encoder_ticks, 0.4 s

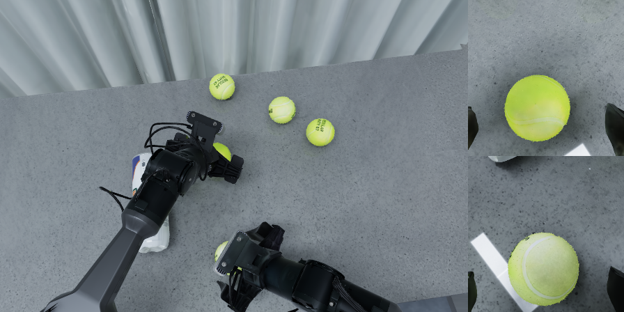R joints 51 79 -55 -1 34 1, 226 -17 74, 36 44 -82, 77 -64 0, 99. L joints -33 115 -104 -1 48 0, 453 -1 85, 49 -31 -81, -54 -84 0, 99. Camera 138 3 737, 42 -6 -91, -15 -99 0
2627,2945,1427,2033,2440,2065,99,1678,3361,860,2036,2590,2048,99

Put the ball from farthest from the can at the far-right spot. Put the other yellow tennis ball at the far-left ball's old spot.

2623,3017,1472,2037,2327,2060,99,1683,3425,883,2032,2505,2059,100
